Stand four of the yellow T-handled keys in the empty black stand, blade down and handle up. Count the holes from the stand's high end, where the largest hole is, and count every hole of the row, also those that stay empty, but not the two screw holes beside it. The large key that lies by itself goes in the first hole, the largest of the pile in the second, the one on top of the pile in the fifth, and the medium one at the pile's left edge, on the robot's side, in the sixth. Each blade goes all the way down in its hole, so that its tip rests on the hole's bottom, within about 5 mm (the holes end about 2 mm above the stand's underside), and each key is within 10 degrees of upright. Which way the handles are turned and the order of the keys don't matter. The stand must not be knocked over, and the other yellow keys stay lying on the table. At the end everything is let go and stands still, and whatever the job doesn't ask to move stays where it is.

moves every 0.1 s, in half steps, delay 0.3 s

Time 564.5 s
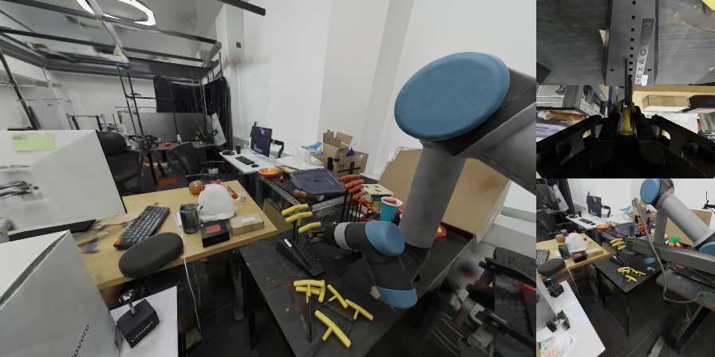C521 R540611384462558572411500454009

R491508496
R495508497
R496508499
R498508498
R498508498
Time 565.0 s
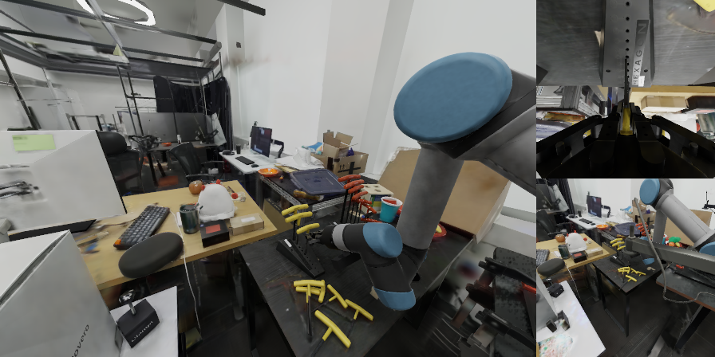C521 R539611383462558572411500454009

R498506498
R498504500
R496502501
hold
hold
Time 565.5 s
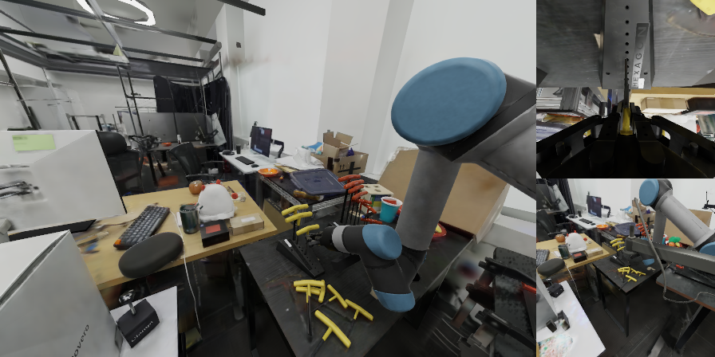C521 R539613383462558572411500454009

hold
R498502500
R498502502
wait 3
R500502502
R500504500
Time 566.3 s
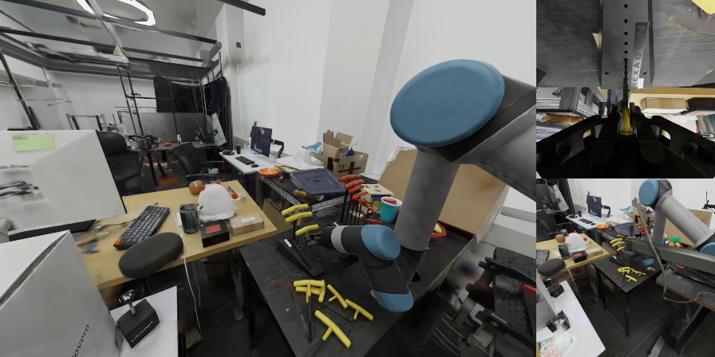C521 R538613384462558572411500454009

R500504500
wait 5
R500504500
R502510500
R502516500
R500522500
R500526500
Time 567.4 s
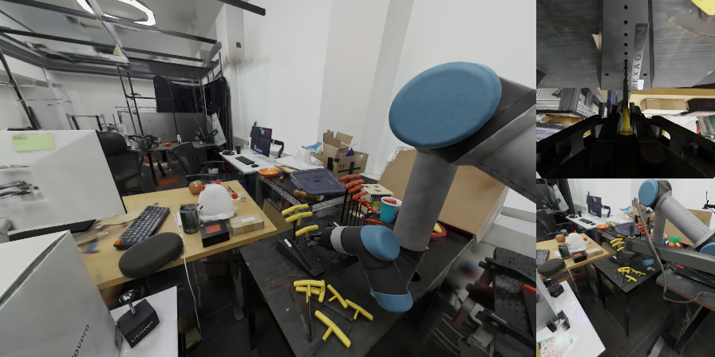C521 R538614384462558572411500454009

R500530500
R500526500
R500520500
R500514500
R500508500
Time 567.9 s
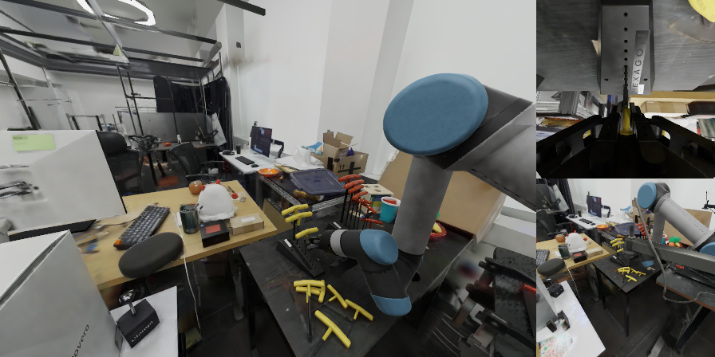C521 R538617383462558572411500454009

R500504500
hold
hold
hold
R500500500500500500514
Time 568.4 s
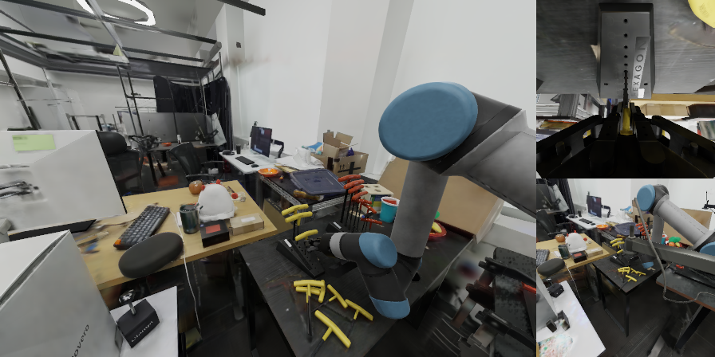C521 R538619383462558572411500454009

R500500500500500500511
R500500500500500500511
R500500500500500500511
R500500500500500500511
hold
hold
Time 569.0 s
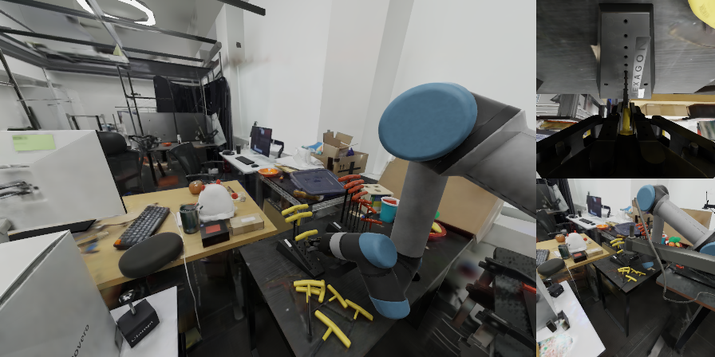C521 R538619383462558572411500454015

hold
R509486484
R516474468
R527452441492506502500
R535430419482512504500
R533426412465526507500
R531426410447536511500
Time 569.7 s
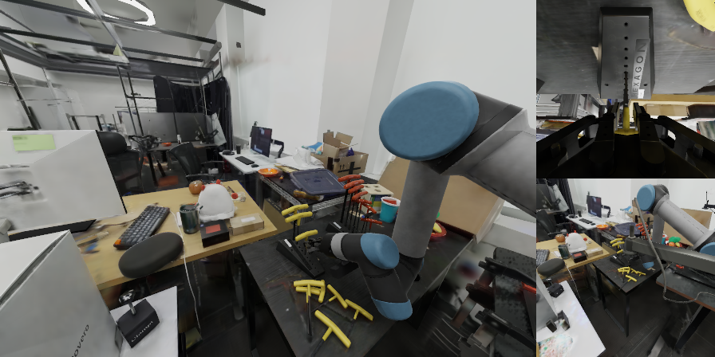C521 R539618382462558572411500454020

R526438415435546513500
R522446420427550515500
R519456423424554516500
R517464423422554516500
R515474423420556516500
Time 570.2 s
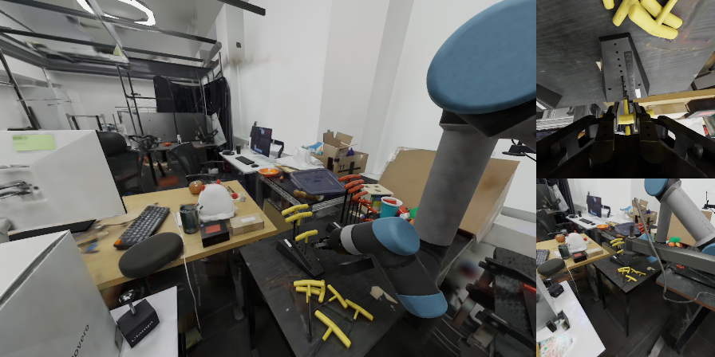C521 R543609370469571564406488467020

R513480424420556516500
R513488424420556516500
R513494422420556516500
R511502422420556516500
R510510420420556516500
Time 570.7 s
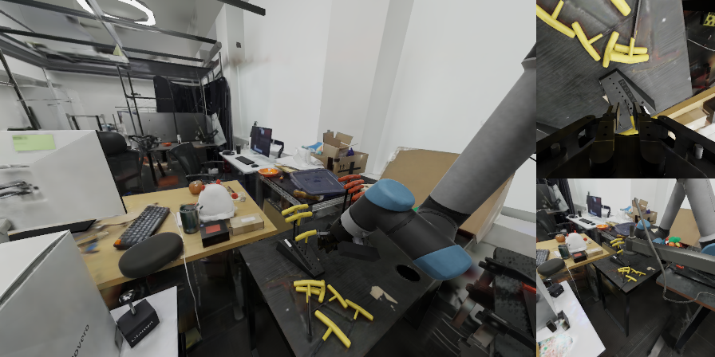C521 R546605358477591535404473506020

R510520418419556514500
R510528416419556514500
R509544413420556516500
R508556409420556516500
R504574407424552516500
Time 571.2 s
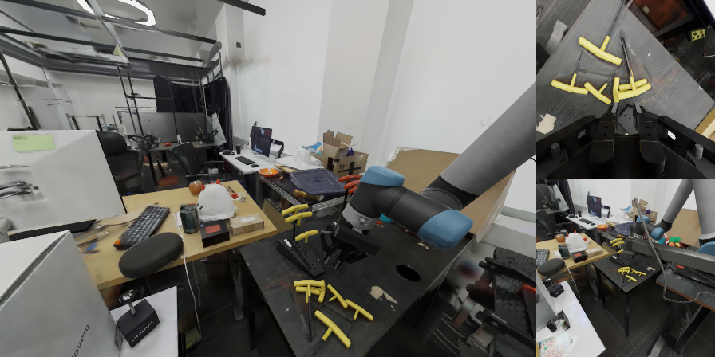C521 R547607346475597504412476540020

R502586408427550515500
R496584421445538509500
R491580436460526506500
R493558456476516503500
R494538473488508502500
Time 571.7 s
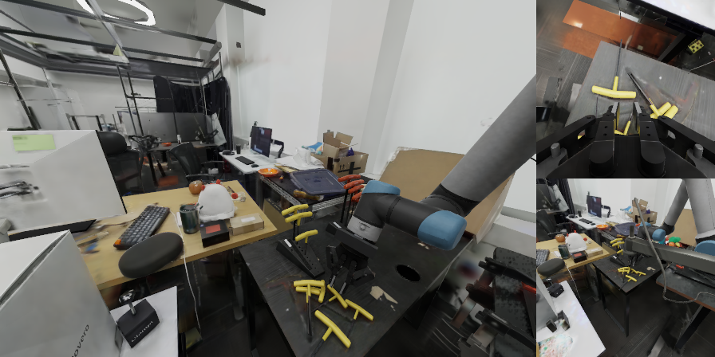C521 R548616333465590474429492569020

R497520484494504501500
R498510492
R499504494
R501502496
hold
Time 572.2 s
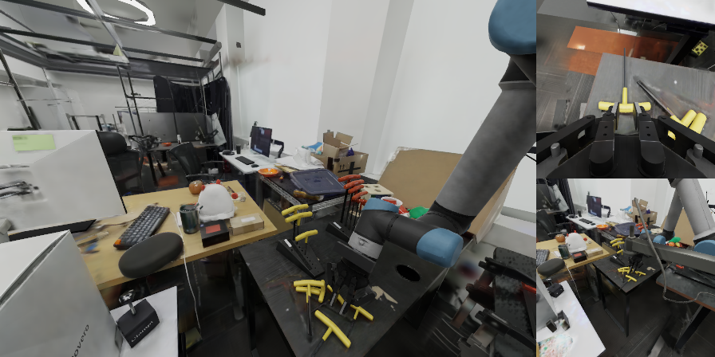C521 R547624327460585466435500576020

hold
hold
hold
hold
hold
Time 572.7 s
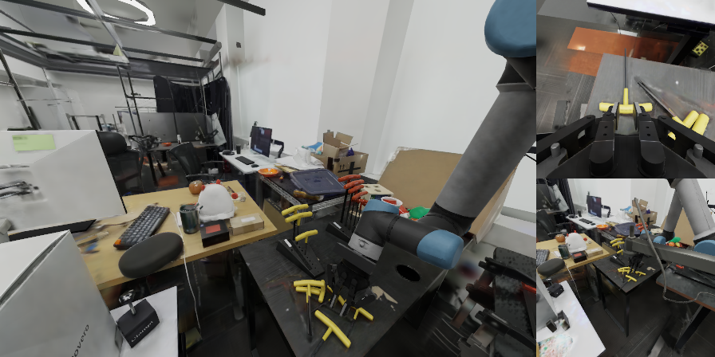C521 R547625326460585466435500576020

R490518492
R480538482
R470558475
R465572470
R466572474
R471568477
R476556482
R481546486
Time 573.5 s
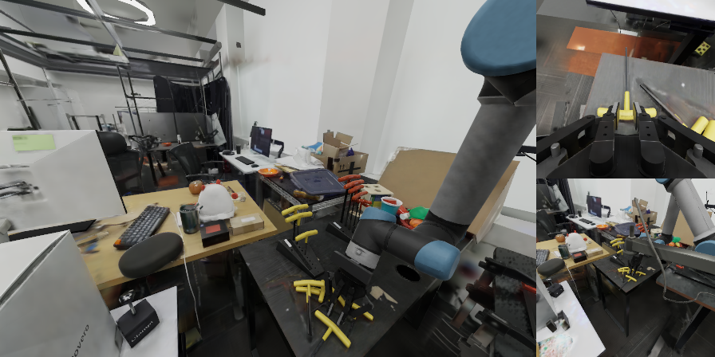C521 R544631324460585466435500576020

R486530491
R491520494
R493510497
R496506499
hold
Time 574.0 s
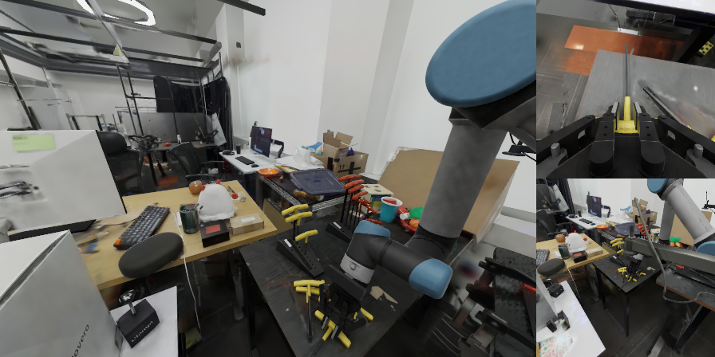C521 R541639321460585466435500576020

hold
hold
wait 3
R500498502500500500480
R500498502500500500480
R500500500500500500480
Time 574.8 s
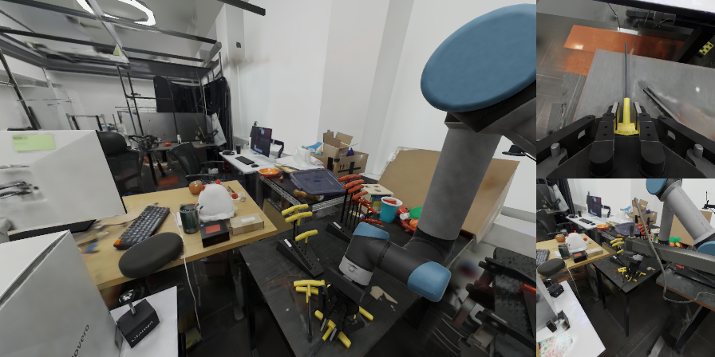C521 R540640320460585466435500576020

R500500500
R500476502500500500487
R503456504500500500490
R500418522512492498490
R500388541525484495490
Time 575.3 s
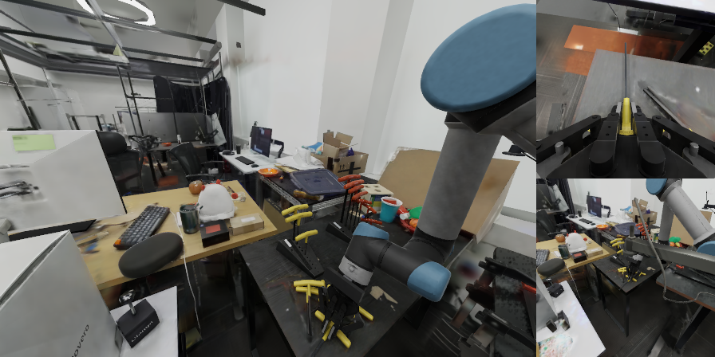C521 R540640320460585466435500576010

R497374568545470491490
R498368588559460488490
R496374603571454486490
R496380613577450486490
R497390617579448486490
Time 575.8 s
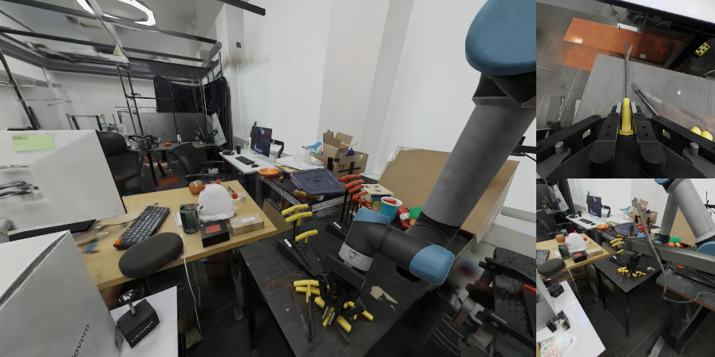C521 R540628325464589471431495572010

R498398619581446486490
R500408618580446484490
R499414616580446484490
R502424612582446483490
R504430607582446483490
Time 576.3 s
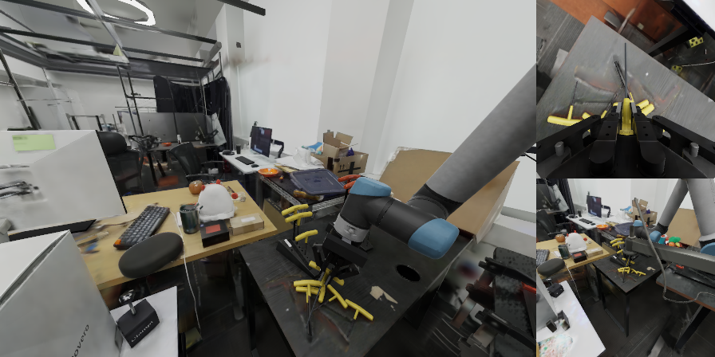C521 R540610343475597503413476542010

R504440601583446485490
R507448595582446483490
R510462588580446484490
R512472581580446484490
R515486574580446484490
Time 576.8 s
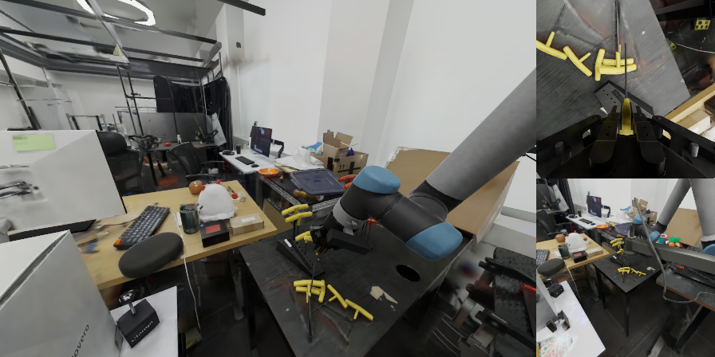C521 R540600359477590537404473505010

R516496570580448484490
R516512566576452484490
R515522562570456484490
R510532559551468488490
R504536558533480491490
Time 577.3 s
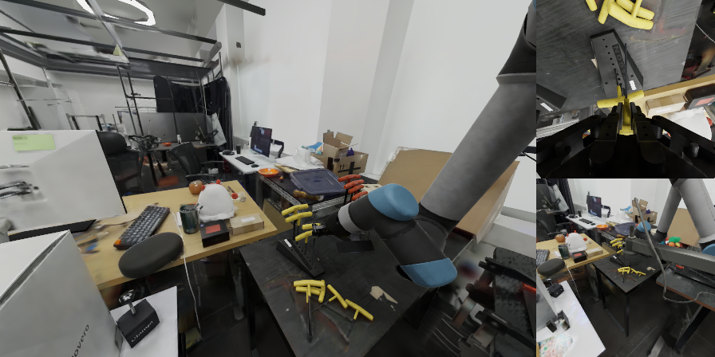C521 R541597371468571563406486468010

R503530544519488494490
R502522532510494498490
R502512518
R502506510
R501504506
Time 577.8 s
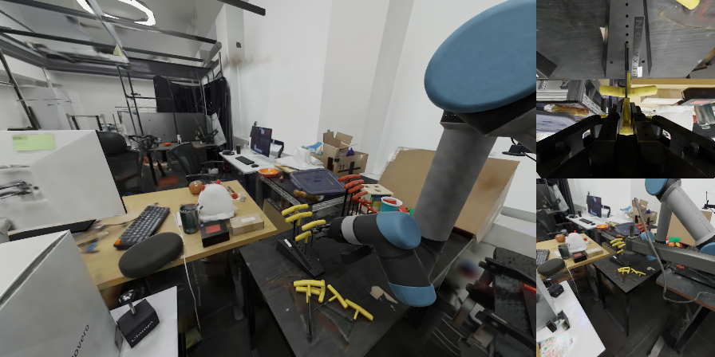C521 R542602379462558572411499454010

R503502504
hold
hold
hold
hold
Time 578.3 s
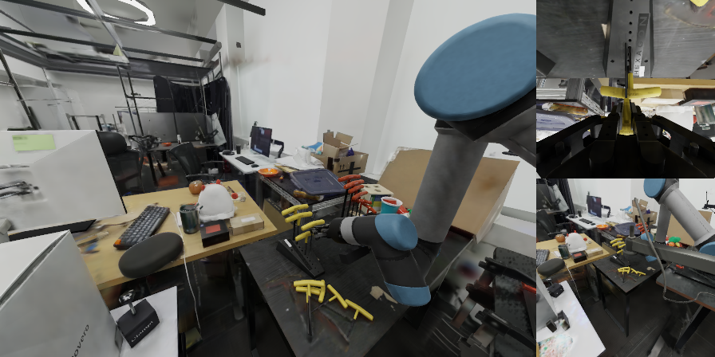C521 R542602381462557573412500453010

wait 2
R491502498
R485502495
R483504495
R483506495
R487508497
R491510496
R493510497
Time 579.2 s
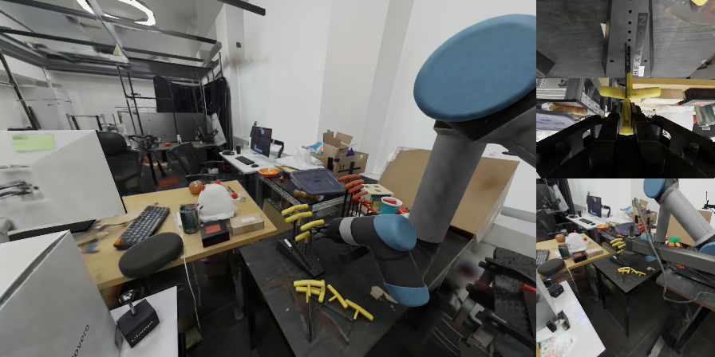C521 R541603381462557573411500454010

R495510497
R498510498
R498508498
R498506498
R498506498
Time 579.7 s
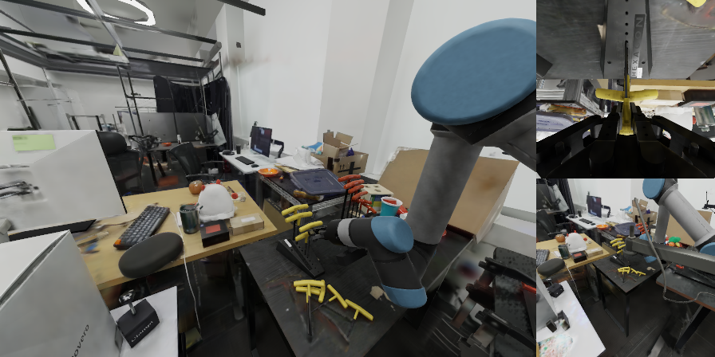C521 R540604380462557573411500454010

R498504500
hold
hold
R498500500
R498502500
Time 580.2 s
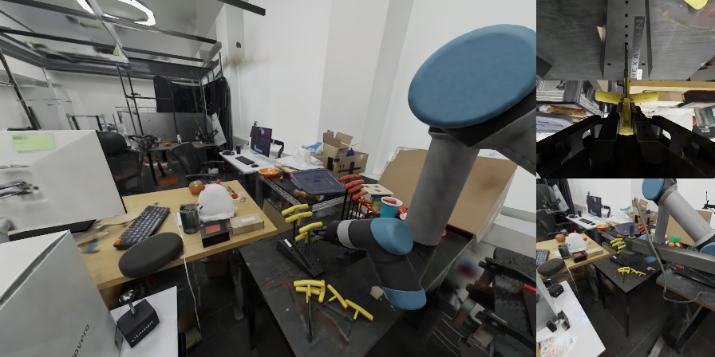C521 R540605380462557573411500454010

R498502500
R498502502
hold
R498502500
R498502500
R498504500
R500506500
R500504500
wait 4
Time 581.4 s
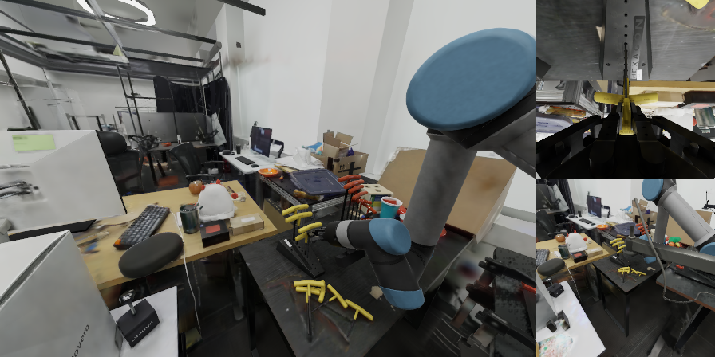C521 R539606381462557573411500454010

R500504498
R500510498
R500514498
R500518498
R500522500
R500524500
R500522500
R500516500
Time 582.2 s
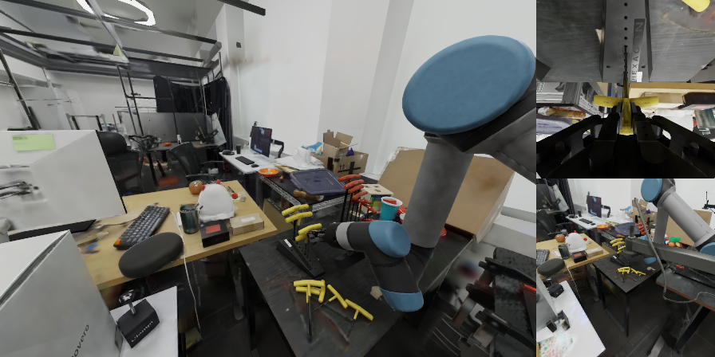C521 R540608381462557573411500454010

R500510500
R500506500
hold
hold
hold
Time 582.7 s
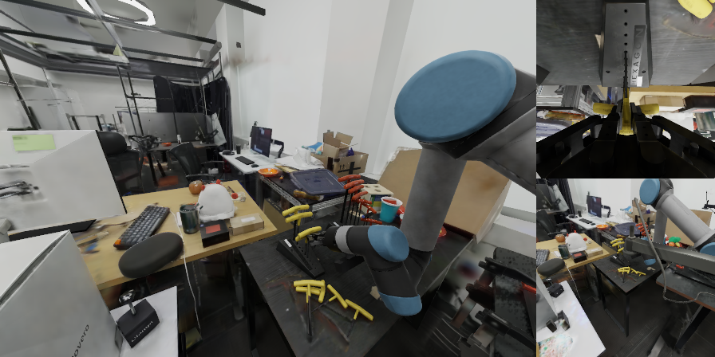C521 R540610380462557573411500454010

hold
hold
R500498500500500500514
R498498500500500500513
R498498500500500500513
R498498500500500500513
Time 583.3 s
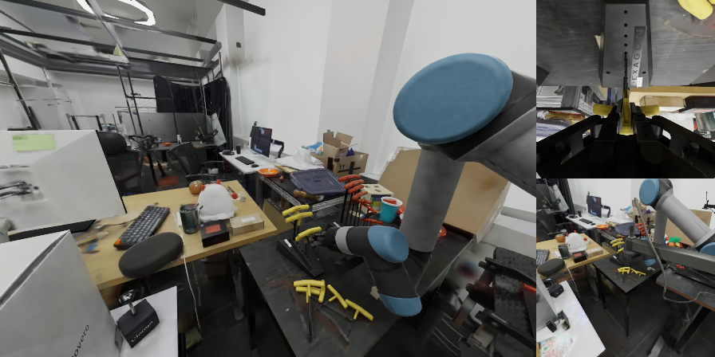C521 R540611380462557573411500454010

R500498500500500500512
hold
hold
hold
R507486486
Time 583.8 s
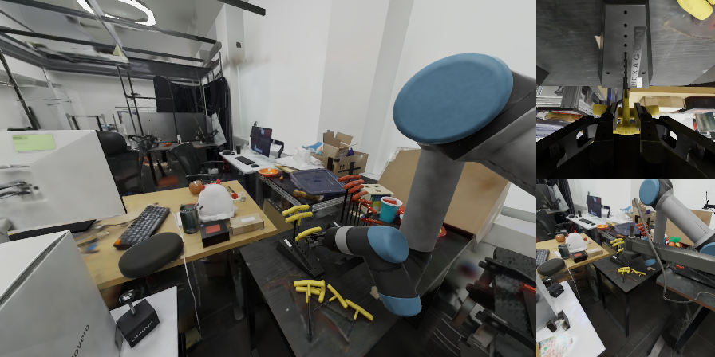C521 R539611380462557573411500453023

R515476472
R524444456
R530416445
R525390452
R519372461
R511382475
R507398484
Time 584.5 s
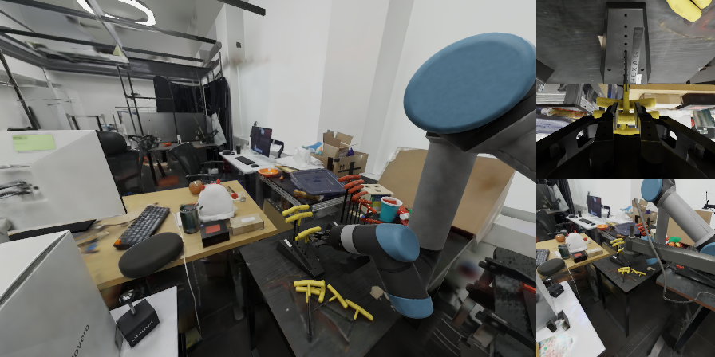C521 R542603375462557573411500454023

R504430491
R503456495
R502476498
R502490498
R502496498
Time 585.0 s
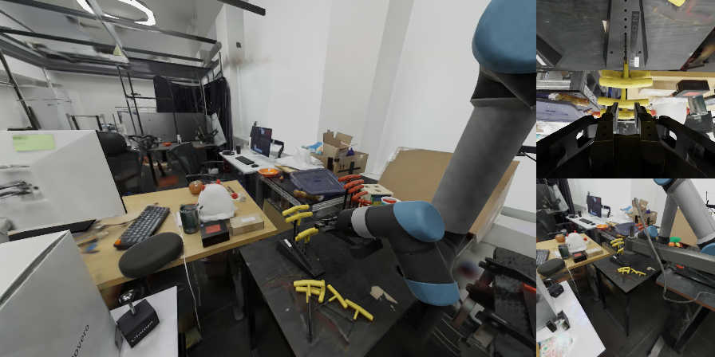C521 R544588372462557573411500454023

hold
hold
hold
hold
hold
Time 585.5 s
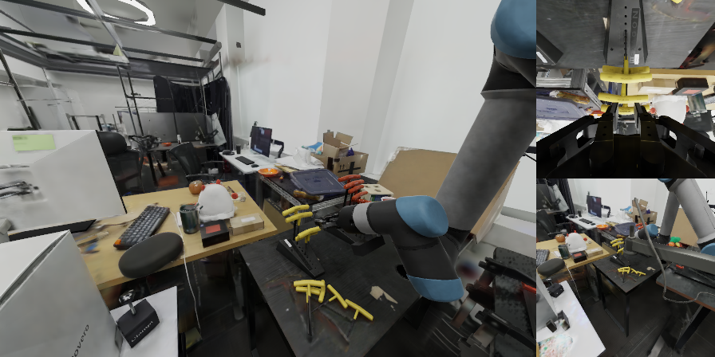C521 R544587372462557573411500454023

hold
hold
hold
hold
hold
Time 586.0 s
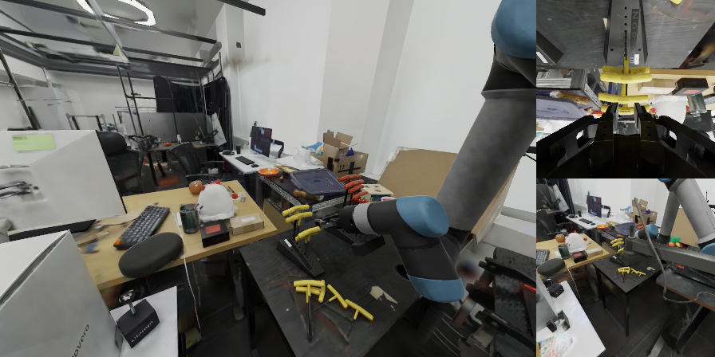C521 R544587372462557573411500454023

hold
hold
hold
hold
hold
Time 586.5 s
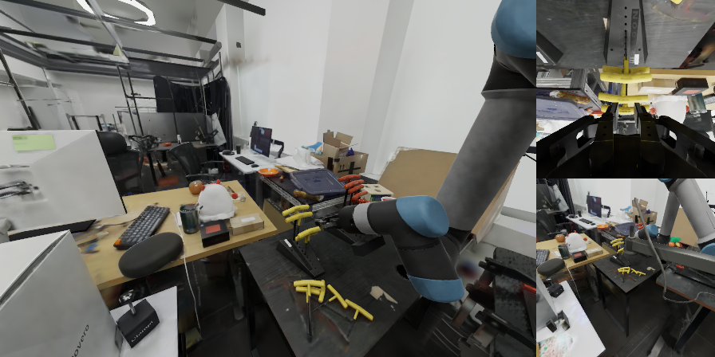C521 R544587372462557573411500454023

done
